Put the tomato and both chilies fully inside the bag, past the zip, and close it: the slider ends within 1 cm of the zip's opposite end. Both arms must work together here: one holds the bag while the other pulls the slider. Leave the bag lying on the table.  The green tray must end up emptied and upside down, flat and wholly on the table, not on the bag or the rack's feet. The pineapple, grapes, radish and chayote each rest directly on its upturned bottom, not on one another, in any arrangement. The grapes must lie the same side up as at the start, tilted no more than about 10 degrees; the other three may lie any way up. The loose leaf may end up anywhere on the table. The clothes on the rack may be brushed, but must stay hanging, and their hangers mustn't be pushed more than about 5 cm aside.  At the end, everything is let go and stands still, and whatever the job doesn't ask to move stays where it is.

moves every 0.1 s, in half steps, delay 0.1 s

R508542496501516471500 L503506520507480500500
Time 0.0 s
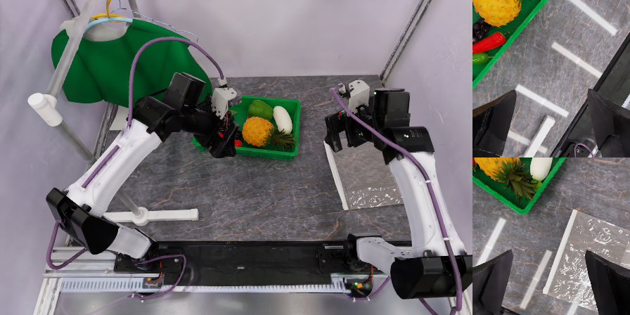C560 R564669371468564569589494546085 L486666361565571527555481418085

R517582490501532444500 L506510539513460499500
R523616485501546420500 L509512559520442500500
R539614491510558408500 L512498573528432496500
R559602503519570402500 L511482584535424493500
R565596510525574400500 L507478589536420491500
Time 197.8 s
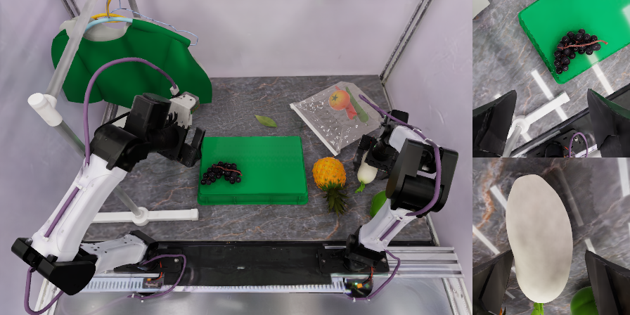C560 R606729372511597521591499458084 L460664356536573558586498449084

R499502514
R501502513
R500502510
R500502507
R499502504
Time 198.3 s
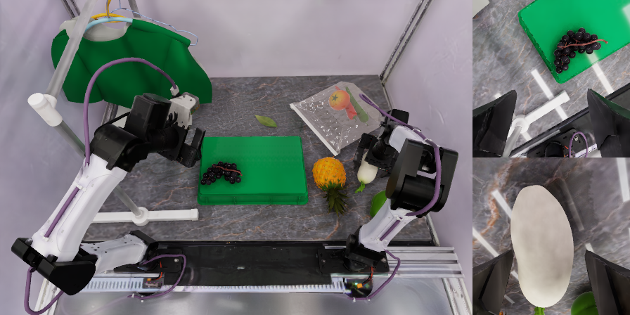C560 R606729373511596524591500459084 L460664355536574557586498449084

hold
hold
hold
hold
hold
R498500499500500500460
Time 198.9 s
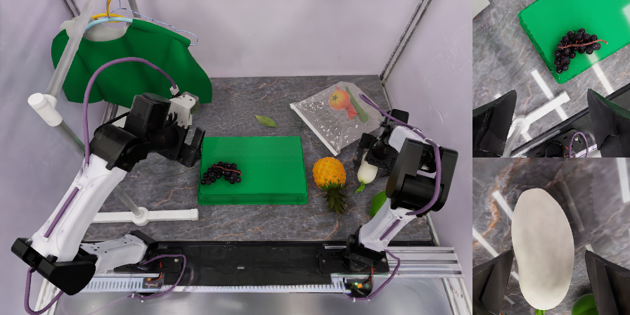C560 R606729374511596524591500459084 L460664356536573558586498449084

R498500499500500500460
R498500499500500500460
R498500499500500500460
R498500499500500500460
R498500499500500500460
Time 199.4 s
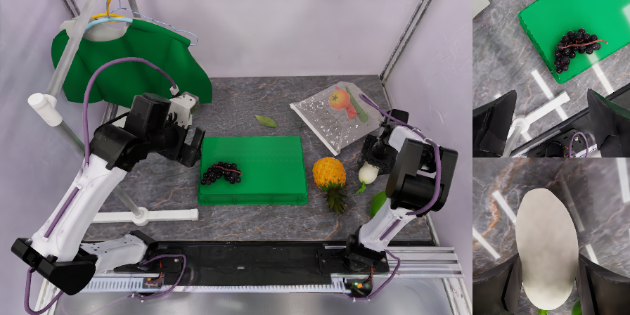C560 R606729374511596524591500459055 L460664356536573558586498449084

R498454499
R498410499500498500490
R498366499
R503330507504496498490
R495324504505496496490
R481340489
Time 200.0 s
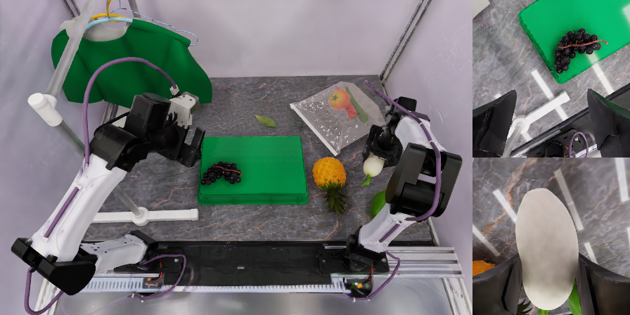C560 R607710376511596527592500460055 L460664356536573558586498449084

R433390474493492503490
R395426468492488501490
R357458468493488503490
R346468475497490500490
R348478479500496500490
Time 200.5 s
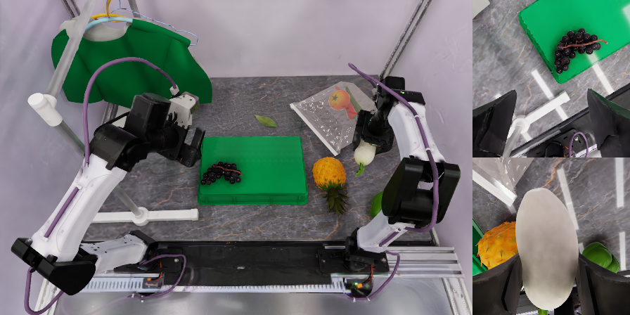C560 R585697375505596526597502475055 L460664356536573558586498449084

R353486478500500497490
R355490479500502497490
R357490483501504496490
R357490490501504496490
R356488502502504497490
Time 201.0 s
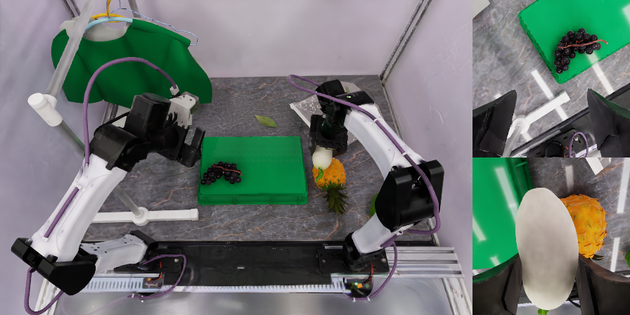C560 R552698370502597524599502487055 L460664356536573558586498449084

R354482508505504496490
R354480508507504497490
R358482506507502497490
R362486506505502496490
R401518507505506496490
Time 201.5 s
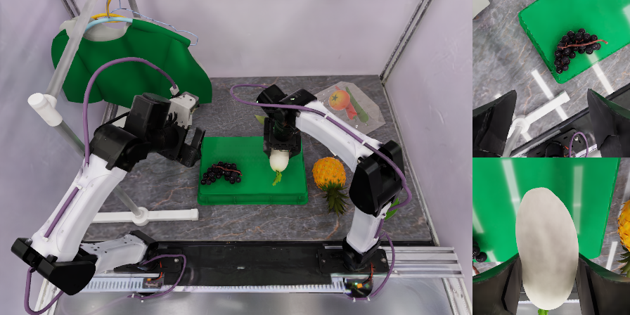C560 R519698370498597525600503497055 L460664356536573558586498448084

R440546508505508496490
R484570508505512494490
R501580516506512495490
R505570524508512496490
R502558524508510499490
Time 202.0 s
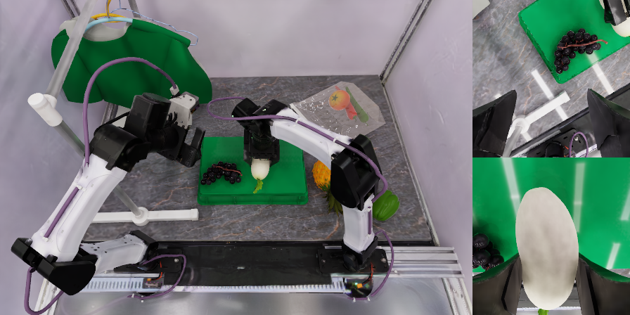C560 R512710367501598522600500497055 L460664356536573558586498449084

R501528526512508501490
R501510526512508501490
R504500522510508500523
R506500519508508499523
R508500516507508497522
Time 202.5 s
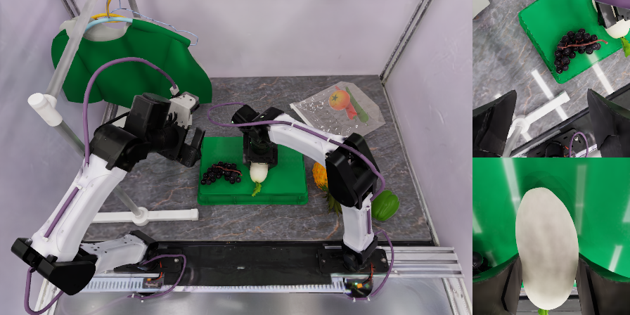C560 R510714369499597524600502497074 L460664356536573558586498448084

R512500514505508496500
R512500511504508495500
R511500508502506497500
R508500503
R505460496
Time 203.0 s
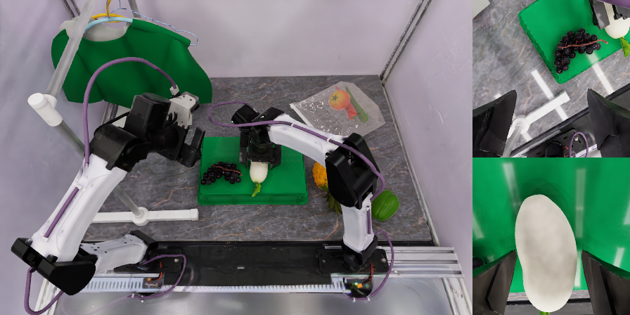C560 R511714370501596527600501494076 L460664356536573558586498448084

R504420488
R501382486
R498354489
R527372473504498501507
R557402452504496498507
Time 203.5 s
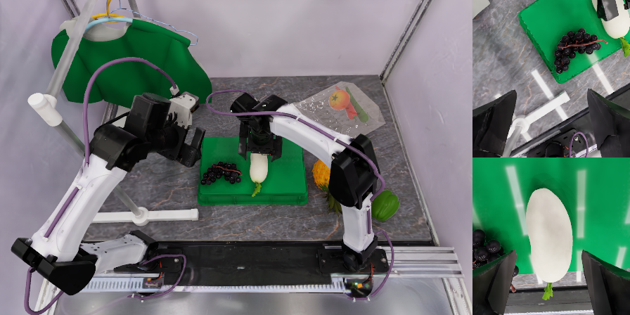C560 R510698372500596529600503492078 L460664356536573558586498448084

R596444429506492495506
R616462421510490497500
R624476424514488498500
R617478441520488502500
R608482450523486502500
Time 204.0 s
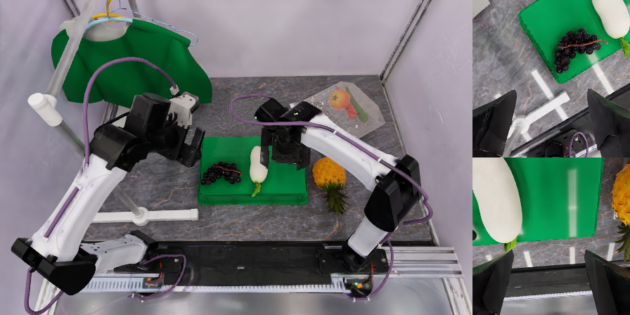C560 R532693356503595532600499493083 L460664356536573558586498448084

R606488449523484502500
R606490449522484501500
R609490448522484501500
R609492448521482498500
R609494445520480497500
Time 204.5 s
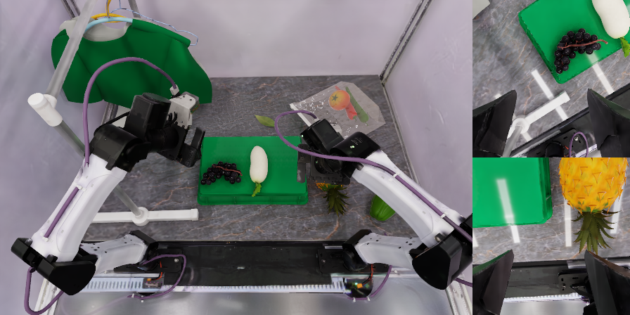C560 R555691344501590544600501495083 L460664356536573558586498448084

R589516456514480498500
R568538468508478496500
R531578491500476497500
R502602518498476499500
R482572529502476504500
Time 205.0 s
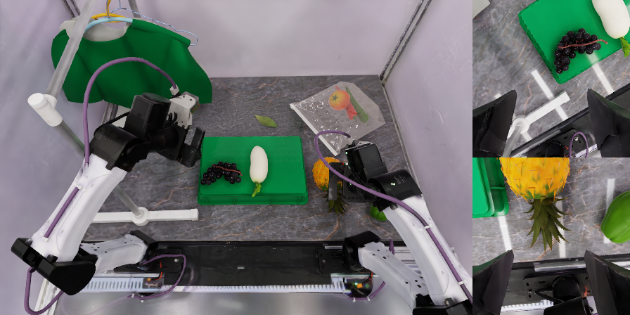C560 R572702336505588547600497495083 L460664356536573558586498448084

R477530532510480507500
R475492534513484509500
R478488526513488509500
R483490517507490507500
R483492513505490506500
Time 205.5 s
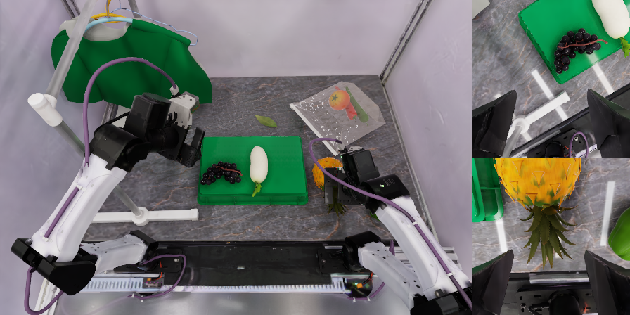C560 R571706339501587549600498501083 L460664356536573558586498448084

R487494508504492505500
R491494506503494502500
R495496504
R498496503
hold
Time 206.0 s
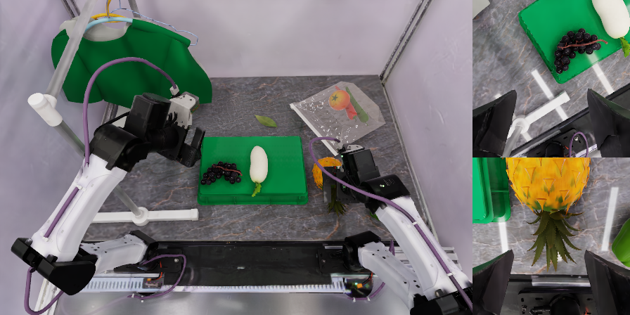C560 R569706340498586551600500504083 L460664356536573558586498448084

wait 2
R504532515500492500500
R505564531500482500500
R504596535500482500500
R498608533498486499500
R490586535504488501500
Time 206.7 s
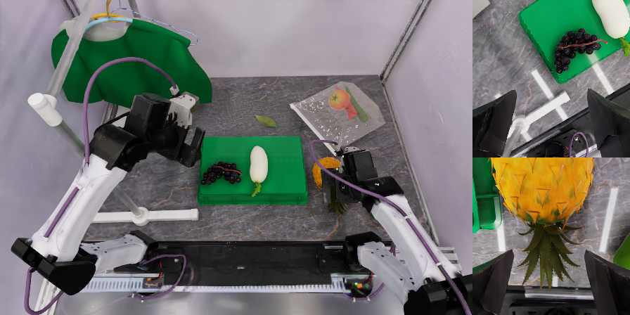C560 R571718343497588547600499508083 L460664356536573558586498448084

R487564538509492504500
R489534532512496504500
R494518523509498504500
R495504514508498503500
R498504506
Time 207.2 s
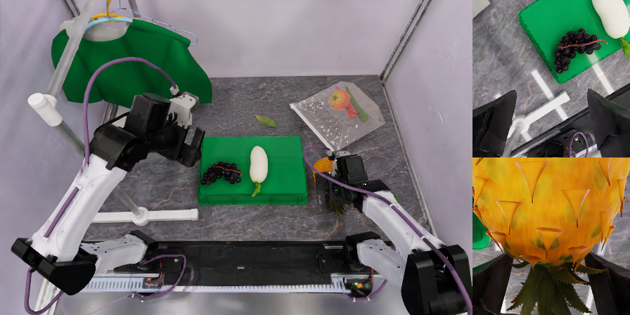C560 R569725348495586550599500512083 L460664356536573558586498448084

R500508497
R500510493
R500510493
R500508493
R501504496
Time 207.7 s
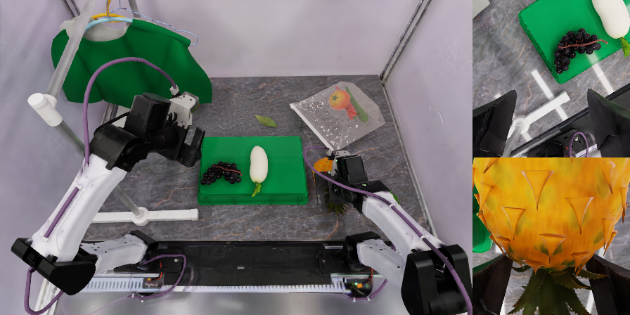C560 R569726348494586550599500512083 L460664356536573558586498448084

hold
hold
hold
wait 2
R500500500500500500460
R500500500500500500460
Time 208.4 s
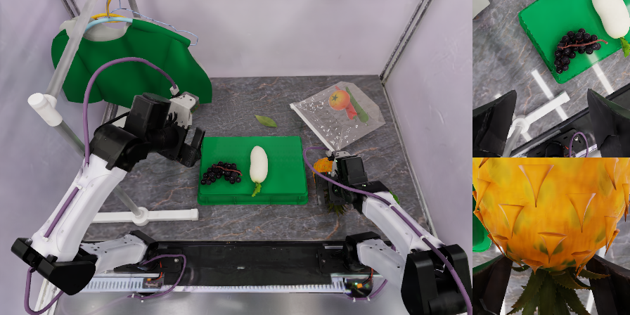C560 R569726347494587550599500512074 L460664356536573558586498448084

R500500500500500500460
R500498500500500500460
R500500500500500500460
R500500500500500500474
R500500500500500500476
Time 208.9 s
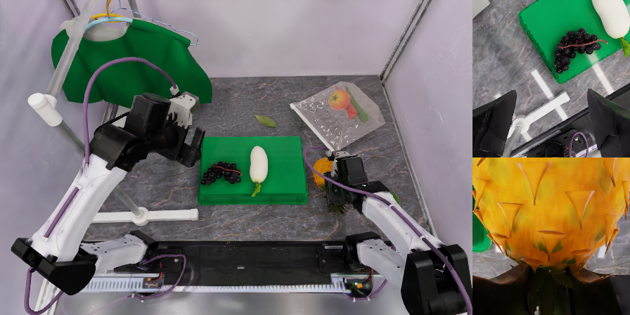C560 R569726347494587550599500512025 L460664356536573558586498448084

R500500500500500500476
R500500500500500500476
R500456500
R500414500
R489382509500496500490
R475362524504494501490
R440390545503482500490
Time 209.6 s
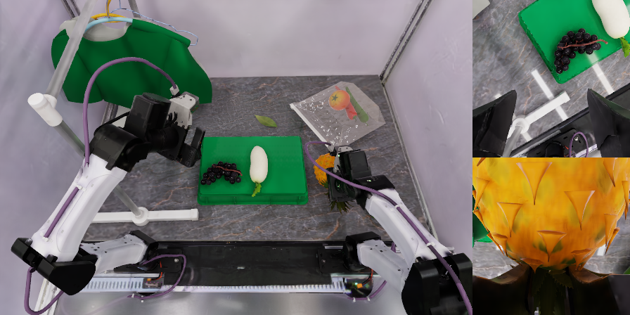C560 R568714349493586551599500513025 L460664356536573558586498448084

R409424555498470499490
R385450570496464499490
R379456585498464499490
R384456592506468502490
R385452594514468505490
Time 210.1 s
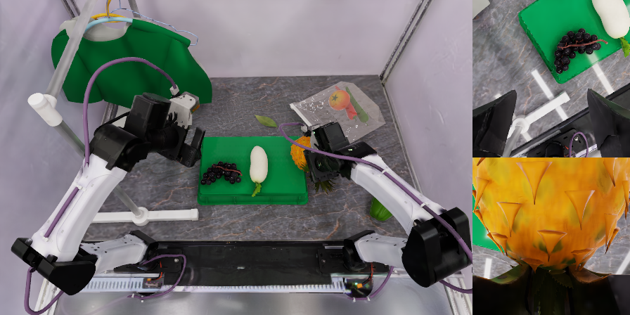C560 R549707360484590541593500536025 L460664356536573558586498448084

R418486569514478505490
R449518547513486507490
R473528527511494505490
R483528520511496505490
R485516517509498504490
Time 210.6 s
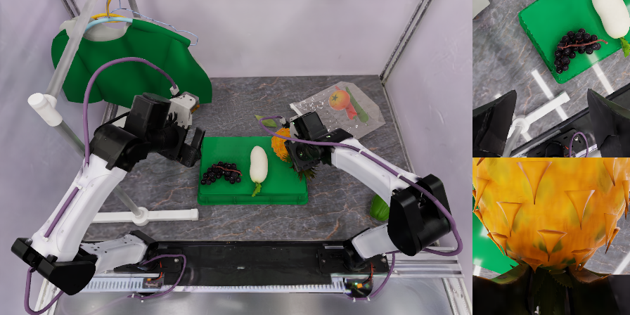C560 R541710367480589542590500544025 L460664356536573558586498448084

R485502517509498504490
R489500512506498502540
R490498507503498502540
R490498507503498502540
R492500504502498501524
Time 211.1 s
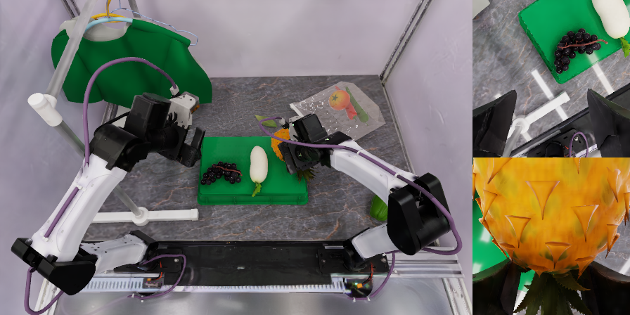C560 R540711369478587545590500544064 L460664356536573558586498448084

R493500503500498500520
R494500501500498500513
R496500499
R497496500
R497496500
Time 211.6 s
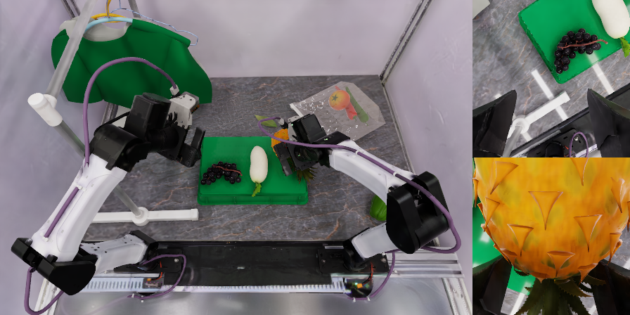C560 R539711369478587545590500545083 L460664356536573558586498448084

R503460492
R508424481
R511388478
R511358478
R535370466502512501500
R560402447497522498500
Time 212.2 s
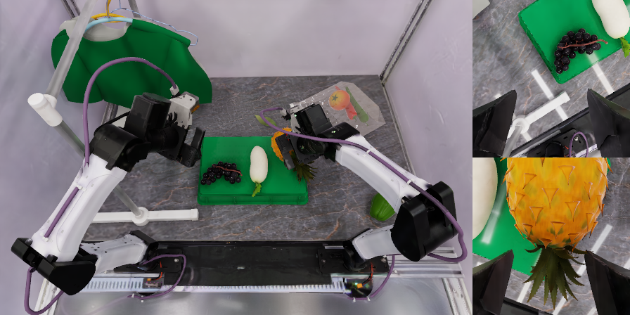C560 R539693369476584548589500545083 L460664356536573558586498448084

R606450421491544496500
R640476409490562497500
R665490405492576497500
R671508397491582496500
R665516395486582495500
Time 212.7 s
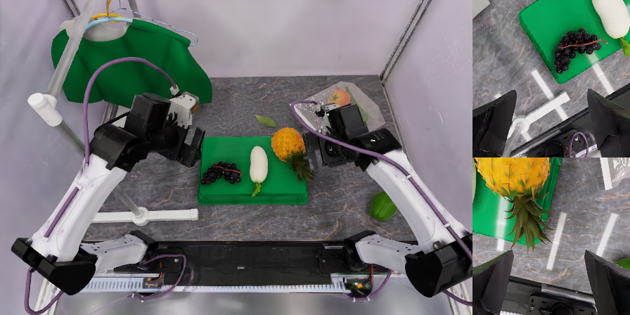C560 R561685355489583554599502517083 L460664356536573558586498448084

R659518396486580495500
R658520394485578497500
R653522391485576497500
R638526395486570499500
R621530405488562503500
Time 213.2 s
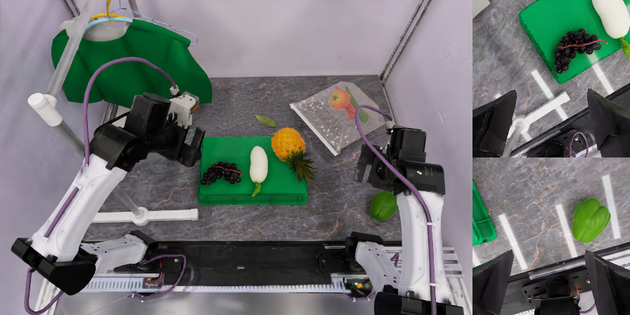C560 R594685338522583551592500460083 L460664356536573558586498448084

R582560438488534506500
R551582470492510504500
R523606506496490502500
R517610527503488500500
R519572528508494496500
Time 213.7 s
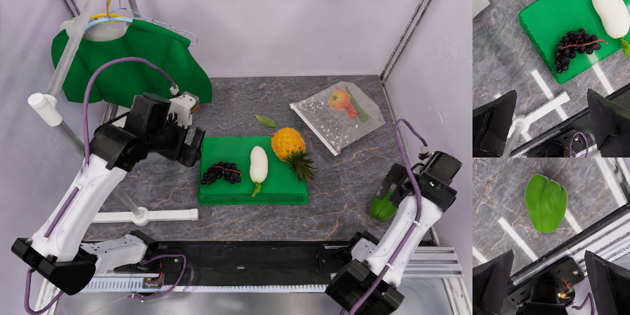C560 R605701330526588539584500445083 L460664356536573558586498448084

R517532525509498494500
R516498522509500494500
R511496513506500495500
R504500505
hold
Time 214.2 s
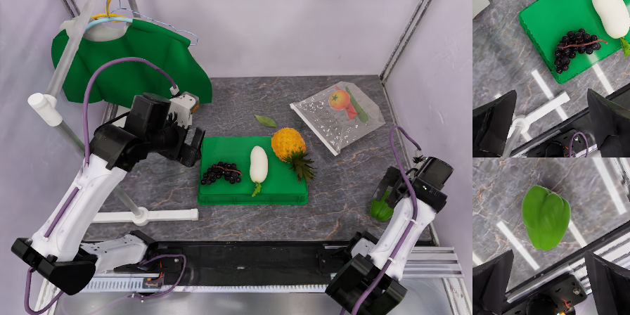C560 R607705333528586542584500446083 L460664356536573558586498448084

hold
hold
hold
hold
hold
hold
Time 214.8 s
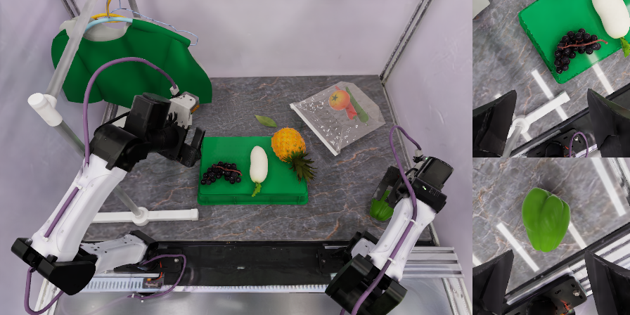C560 R607705333528586543584499446083 L460664356536573558586498448084

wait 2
R503520510499490502500
R506538519499480502500
R510562527499480502500
R513574529500486500500
R518572533505492496500
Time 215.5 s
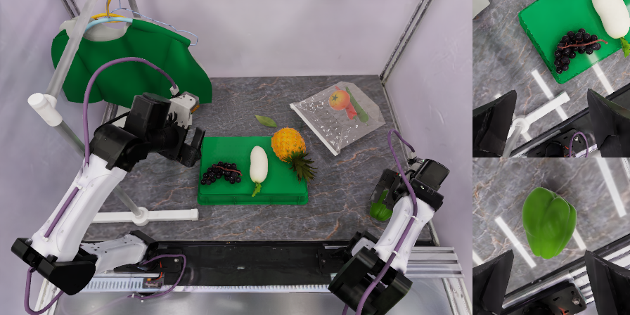C560 R607714334522588542588501452083 L460664356536573558586498448084

R521566535507496493500
R524550535510496493500
R524540535510498493500
R522518528510500493500
R516504522507500493500
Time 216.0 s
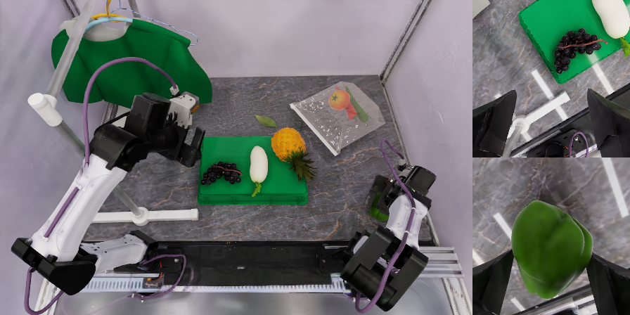C560 R608727337521589542589501454083 L460664356536573558586498448084

R513494517506500495500
R509494511
R506496505
R505496504
R505496504
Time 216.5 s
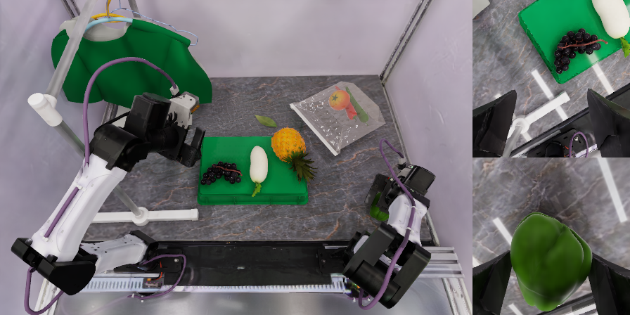C560 R609727339522587544589500454083 L460664356536573558586498448084

R505496504
R505496504
R503496502
R505494504
R505494504
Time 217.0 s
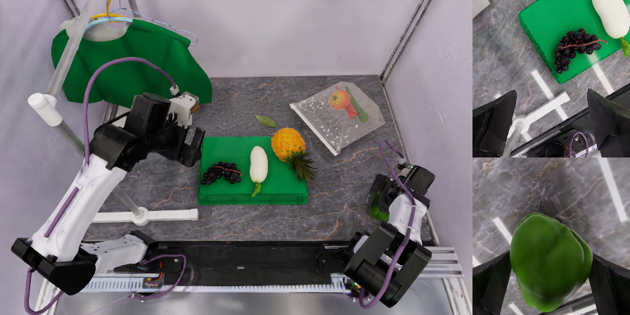C560 R609727339522587544589500454083 L460664356536573558586498448084

R503494502
R503494502
R503494502
R503494502501500498460
R503494502501500498460
R503496502501500498460
R502496501501500498460
R502498501501500498460
